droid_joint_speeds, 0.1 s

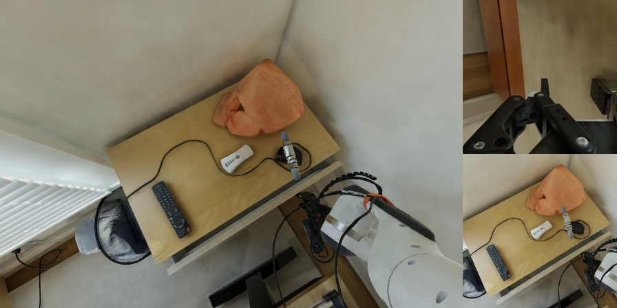R joints -45 37 -1 -128 104 151 -56, 390 -339 -84, 55 8 -83, 84 -1 55, 50. Camera 490 -70 750, 24 -13 -96, -47 -88 0

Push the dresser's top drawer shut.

[0.02, 0.11, 0.06, 0.15, 0.16, 0.02, -0.10, 0.00]
